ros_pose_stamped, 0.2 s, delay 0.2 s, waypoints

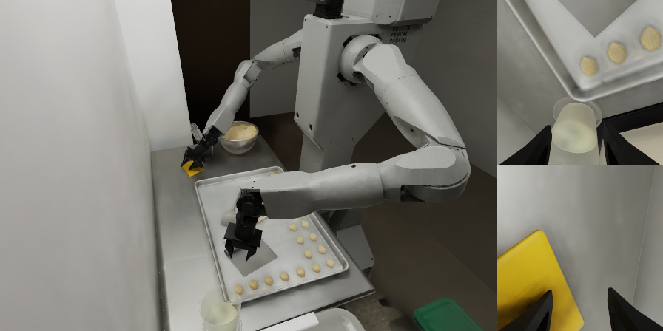R 622 -294 29, 67 -4 -74, 74 -5 67, 45. L 549 424 167, 17 4 -98, -87 48 -13, 43. Camera 693 948 883, -26 -78 -58, -95 31 0
right_pose: {position: {x: 0.6221, y: -0.2935, z: 0.0285}, orientation: {x: 0.680, y: 0.638, z: 0.250, w: 0.261}}
right_gripper: {position: 0.0452}
left_pose: {position: {x: 0.5485, y: 0.4241, z: 0.1668}, orientation: {x: -0.510, y: 0.855, z: -0.027, w: 0.085}}
left_gripper: {position: 0.0434}

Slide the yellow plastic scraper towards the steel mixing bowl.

right_pose: {position: {x: 0.6204, y: -0.2936, z: 0.0267}, orientation: {x: 0.682, y: 0.642, z: 0.244, w: 0.253}}
left_pose: {position: {x: 0.5758, y: 0.5221, z: 0.1995}, orientation: {x: -0.683, y: 0.728, z: -0.035, w: 0.045}}
left_gripper: {position: 0.0436}
